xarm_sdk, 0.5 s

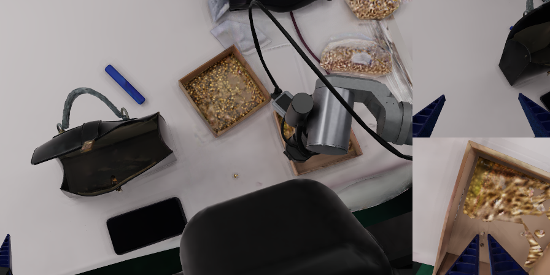R 221 -239 16, 0 0 -100, 37 -93 0, 14. L 240 408 198, 74 -33 -59, -40 -92 2, 103. Camera 140 18 1096, 15 -5 -99, -32 -95 0
right.set_servo_cartesian([221.0, -238.7, 16.0, 180.0, -0.1, 21.6])
right.set_gripper_position(114)
left.set_servo_cartesian([239.6, 408.0, 198.1, 178.5, -54.1, -22.1])
left.set_gripper_position(850)

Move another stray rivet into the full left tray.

right.set_servo_cartesian([220.2, -235.2, 14.6, 180.4, -0.3, 22.2])
right.set_gripper_position(0)
